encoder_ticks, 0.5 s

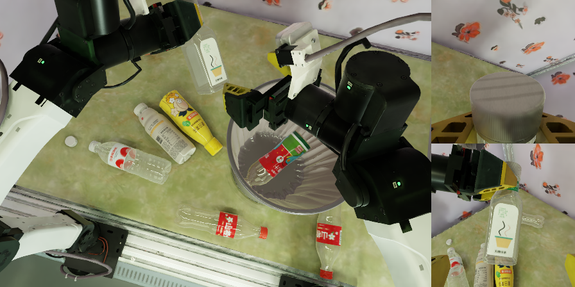R joints 31 89 96 -30 -25 0, 355 -4 384, 48 80 -35, 81 -56 -17, 92. L joints -17 89 90 -23 18 -44, 442 125 359, 76 -54 -37, -13 -68 72, 33. Camera 135 0 773, 24 6 -97, 26 -97 1
2406,3065,3139,1710,1758,2044,92,1856,3058,3069,1786,2257,1551,33

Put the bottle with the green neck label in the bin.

2406,3065,3140,1710,1758,2044,93,1829,3031,3065,1877,2230,1510,14
